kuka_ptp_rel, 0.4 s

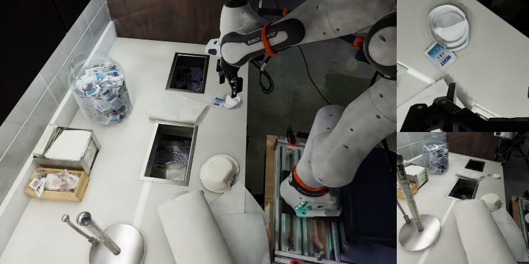R joints -6 -17 -36 -143 -9 126 -73, 322 -287 152, -2 4 -100, -60 80 5, 88. Camera 290 490 917, 11 -58 -81, -98 -19 0

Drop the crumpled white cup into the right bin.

PTP_REL {A1 0.28, A2 6.38, A3 -5.38, A4 1.98, A5 3.70, A6 5.09, A7 -16.37}
